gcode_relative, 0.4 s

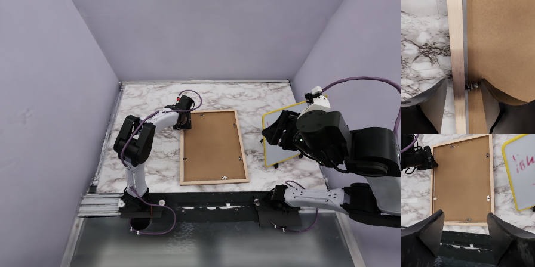R 155 -189 387, 81 21 -55, 2 -94 -33, 60. L 400 135 27, 48 2 -88, 3 -100 0, 47. Camera -112 42 853, 49 -1 -87, -1 -100 0

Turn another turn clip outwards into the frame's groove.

T1 G91 G1 X0.0 Y0.0 Z0.0 A0.0 B0.0 C0.0 S60.5
T2 G91 G1 X-1.8 Y-0.2 Z0.1 A0.3 B0.0 C0.0 S0.0
